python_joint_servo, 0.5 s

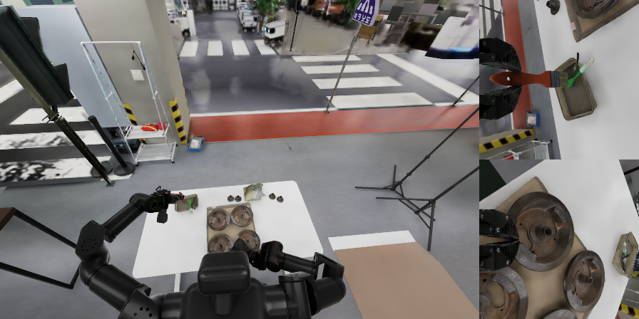R joints -24 -55 63 -133 -57 40 -26, 314 -18 66, 45 54 -71, 77 -64 0, 0. L joints -110 61 -114 -92 -68 -38 -19, 610 304 242, 60 -17 -78, 23 97 -3, 22. Camera -67 -39 1278, 69 -4 -73, -5 -100 0
right.servo_j([-0.414, -0.956, 1.104, -2.322, -0.993, 0.695, -0.450])
right.gripper.move(0.000)
left.servo_j([-1.921, 1.065, -1.987, -1.602, -1.186, -0.667, -0.326])
left.gripper.move(0.022)

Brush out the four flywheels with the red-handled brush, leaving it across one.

left.servo_j([-1.865, 1.366, -2.014, -2.235, -1.365, -0.456, -0.472])
left.gripper.move(0.000)
